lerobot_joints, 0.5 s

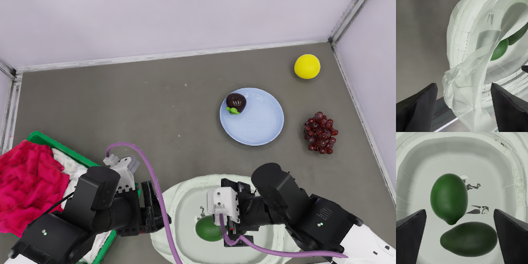R joints 38 68 43 -25 -34 -33, 184 -64 122, 7 77 -63, 99 -11 -3, 79. L joints -32 72 53 -41 21 -37, 198 91 135, 20 -54 -81, -5 -84 54, 63. Camera 146 -3 757, 38 -5 -93, -13 -99 0
{"right_j1.pos": 37.6, "right_j2.pos": 67.6, "right_j3.pos": 43.0, "right_j4.pos": -24.8, "right_j5.pos": -33.9, "right_j6.pos": -32.8, "right_grip.pos": 92, "left_j1.pos": -31.5, "left_j2.pos": 72.2, "left_j3.pos": 53.3, "left_j4.pos": -40.9, "left_j5.pos": 20.8, "left_j6.pos": -37.4, "left_grip.pos": 72}

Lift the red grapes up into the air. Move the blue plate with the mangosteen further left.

{"right_j1.pos": 22.0, "right_j2.pos": 65.6, "right_j3.pos": 70.5, "right_j4.pos": -68.6, "right_j5.pos": -41.1, "right_j6.pos": -48.9, "right_grip.pos": 91, "left_j1.pos": -30.3, "left_j2.pos": 70.6, "left_j3.pos": 54.6, "left_j4.pos": -43.6, "left_j5.pos": 21.7, "left_j6.pos": -36.4, "left_grip.pos": 100}
